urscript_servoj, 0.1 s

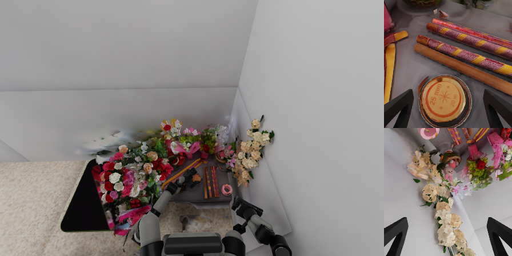R joints -160 153 -119 -142 -34 -58 -73, 196 -259 372, 77 -2 -64, 34 86 39, 89. L joints -3 25 -29 -115 -1 37 -37, 478 -42 70, 38 -74 -56, -89 -45 -2, 75. Camera -74 4 1228, 67 -2 -74, -3 -100 0
servoj([-2.7996, 2.6616, -2.0797, -2.4775, -0.5939, -1.0206, -1.2758]) # right
rq_move(2) # right
servoj([-0.0460, 0.4309, -0.5011, -2.0136, -0.0229, 0.6404, -0.6407]) # left
rq_move(41) # left

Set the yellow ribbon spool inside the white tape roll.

servoj([0.0235, 0.5571, -0.4706, -2.2558, 0.0392, 0.7487, -0.6050]) # left
rq_move(25) # left
